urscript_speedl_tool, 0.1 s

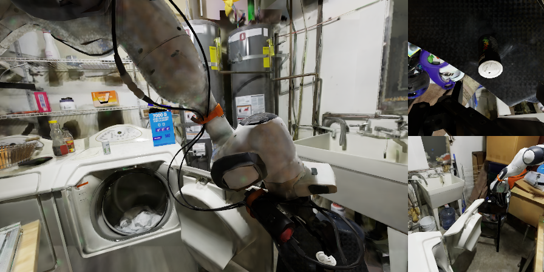R 242 337 358, 41 90 10, -24 1 97, 83. Camera 254, -1 17 99, 100 8 0

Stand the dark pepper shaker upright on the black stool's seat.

halt
